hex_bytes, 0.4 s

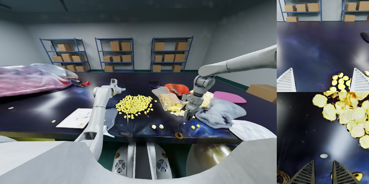R 397 510 450, -1 100 -1, 94 1 33, 36. L -212 377 763, 0 40 92, 100 1 -1, 119. Base. Camera 566, 0 48 88, 100 1 0

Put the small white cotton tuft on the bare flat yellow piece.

8237E381F7EE7EE854B3E80080080080080080002B800800800
